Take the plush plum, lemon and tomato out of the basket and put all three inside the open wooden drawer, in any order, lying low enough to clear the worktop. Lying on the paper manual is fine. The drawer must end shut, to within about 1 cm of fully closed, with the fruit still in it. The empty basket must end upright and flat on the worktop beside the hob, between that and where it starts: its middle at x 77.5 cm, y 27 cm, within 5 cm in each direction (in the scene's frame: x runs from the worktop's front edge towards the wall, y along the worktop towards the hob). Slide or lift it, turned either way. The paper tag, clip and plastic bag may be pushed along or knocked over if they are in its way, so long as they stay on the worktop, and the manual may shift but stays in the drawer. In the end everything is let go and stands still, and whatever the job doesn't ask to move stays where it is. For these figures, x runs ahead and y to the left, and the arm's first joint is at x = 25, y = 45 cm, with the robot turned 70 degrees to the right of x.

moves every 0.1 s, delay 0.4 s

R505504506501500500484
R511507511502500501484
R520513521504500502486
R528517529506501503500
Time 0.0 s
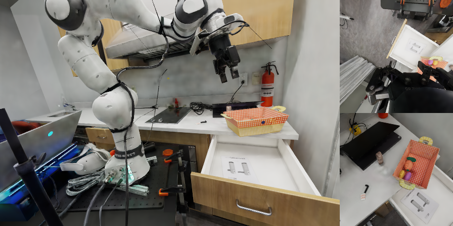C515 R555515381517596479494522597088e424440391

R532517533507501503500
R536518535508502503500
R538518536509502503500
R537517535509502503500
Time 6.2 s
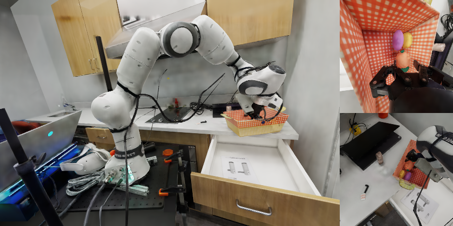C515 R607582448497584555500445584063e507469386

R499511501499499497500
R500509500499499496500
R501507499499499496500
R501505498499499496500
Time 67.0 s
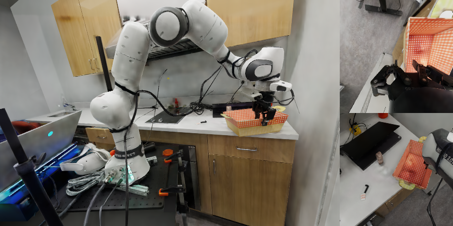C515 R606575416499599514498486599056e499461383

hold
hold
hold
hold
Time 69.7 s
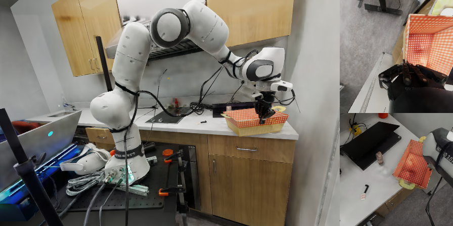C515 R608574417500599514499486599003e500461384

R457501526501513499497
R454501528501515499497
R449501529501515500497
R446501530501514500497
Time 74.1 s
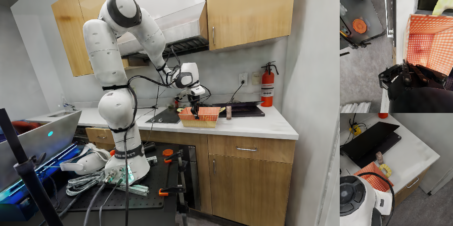C515 R533575466506599513541486590003e455440400

R503500500
R502500500
hold
hold
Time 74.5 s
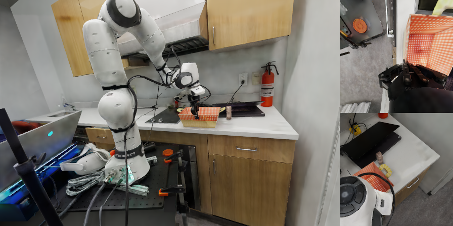C515 R534575465506599513541486590003e455440400

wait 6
R501493500500500500540
R500485499500500500540
R496465497500500500540
R492446494500500500540
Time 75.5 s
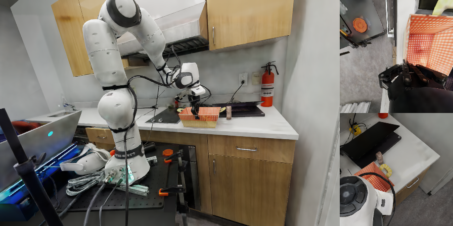C515 R534575465506599513541486590003e454440400

R479442493500500499540
R466447492499500498540
R458458493499499497540
R451468490499499497535
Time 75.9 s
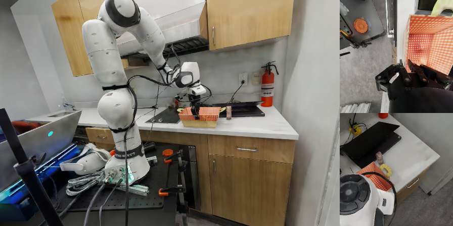C515 R534572464505599513541486590030e452440399

R449473487499500497525
R452476486499500498516
R456477486500500498506
R462479488
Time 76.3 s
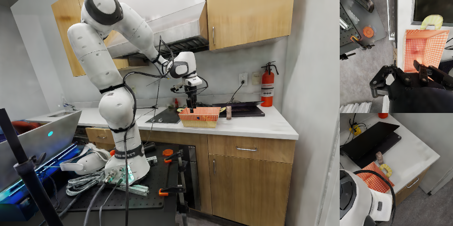C515 R527560464504599514541486590068e437439397

R468481490
R473484491
R477486493
R480488494
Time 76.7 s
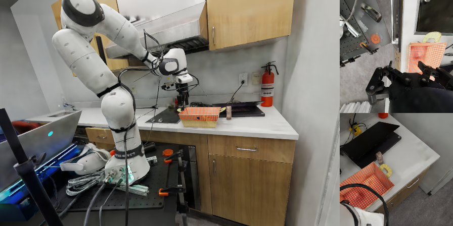C515 R515555461504599513540487591088e421441392

R485490496
R487491496501503499500
R487491497501503499500
R486491497
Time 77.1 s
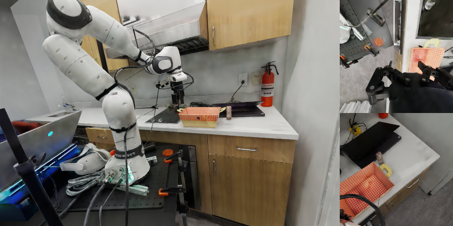C515 R508552460504599513539487591088e412444388

R484490498
R486490498
R488491498
R491492498
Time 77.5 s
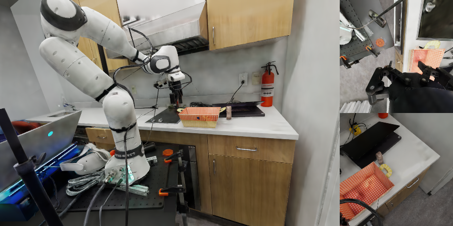C515 R506551459505599513539486591088e408446386

R493494498
R493494499
R493494500
R494495500
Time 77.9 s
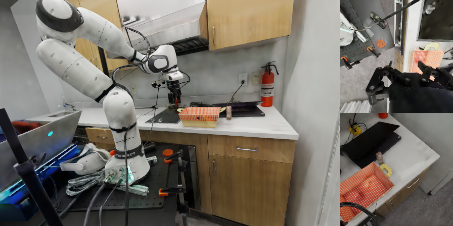C515 R504550458505599513539486591088e406447385

R496496499
R498498499
hold
hold
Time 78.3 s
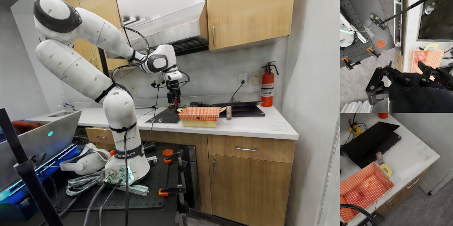C515 R503549458505599513540486590088e405448384

hold
hold
hold
hold
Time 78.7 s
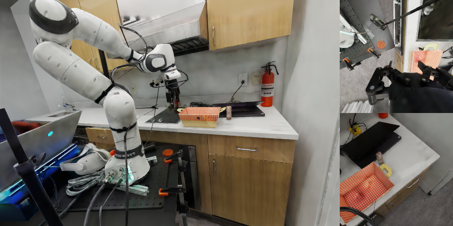C515 R502548458506599513541485590088e403449382

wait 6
R502499501
R502499501
R502498501
R502499501
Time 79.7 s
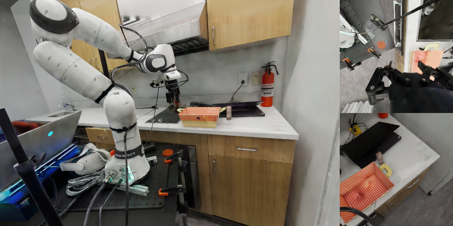C515 R502549458506599513541486590088e403448382

R502499501
hold
hold
hold
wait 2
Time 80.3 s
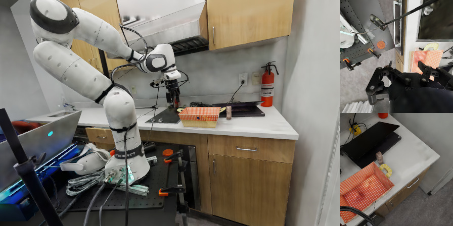C515 R502548458506599513541486590088e404448382

hold
hold
hold
hold
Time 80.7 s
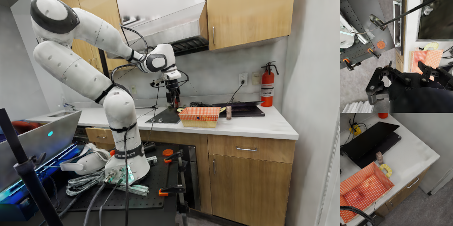C515 R502548458506599513541486590088e404448383

done
